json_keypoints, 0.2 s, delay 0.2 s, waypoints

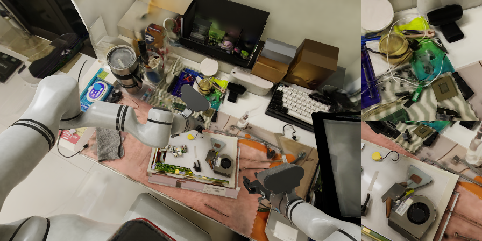R 345 -152 80, 31 35 -88, 76 -65 0, 35. L 435 100 57, 50 -13 -86, -24 -97 1, 15. Camera 159 16 752, 33 20 -92, 52 -86 0
{"right": {"points": [307.9, -194.2, 185.7, 324.0, -133.6, 79.8, 365.8, -169.9, 79.8]}, "left": {"points": [375.3, 115.7, 159.6, 431.1, 83.1, 57.0, 439.6, 116.7, 56.8]}}

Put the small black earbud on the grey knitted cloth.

{"right": {"points": [308.4, -193.9, 186.6, 324.7, -133.1, 80.6, 366.7, -170.7, 80.5]}, "left": {"points": [357.4, 133.6, 164.3, 415.7, 109.0, 61.9, 420.5, 128.4, 61.9]}}
